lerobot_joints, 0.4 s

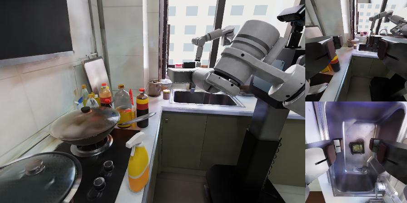R joints 48 28 117 97 -75 67 22, 378 -567 296, 9 -3 -100, -5 -100 3, 101. L joints -149 -42 132 -89 -136 63 58, 559 135 620, 9 -99 -14, -100 -9 -1, 100. Camera 636 881 767, 8 -92 -38, -100 -9 0
{"right_j1.pos": 48.5, "right_j2.pos": 27.5, "right_j3.pos": 117.3, "right_j4.pos": 96.8, "right_j5.pos": -74.7, "right_j6.pos": 66.6, "right_j7.pos": 21.5, "right_grip.pos": 100, "left_j1.pos": -149.1, "left_j2.pos": -42.2, "left_j3.pos": 131.6, "left_j4.pos": -89.1, "left_j5.pos": -135.8, "left_j6.pos": 63.4, "left_j7.pos": 58.4, "left_grip.pos": 98}

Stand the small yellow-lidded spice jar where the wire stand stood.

{"right_j1.pos": 46.4, "right_j2.pos": 38.9, "right_j3.pos": 119.8, "right_j4.pos": 97.2, "right_j5.pos": -78.2, "right_j6.pos": 66.1, "right_j7.pos": 41.1, "right_grip.pos": 100, "left_j1.pos": -148.9, "left_j2.pos": -42.3, "left_j3.pos": 132.1, "left_j4.pos": -89.3, "left_j5.pos": -135.5, "left_j6.pos": 63.4, "left_j7.pos": 58.3, "left_grip.pos": 99}
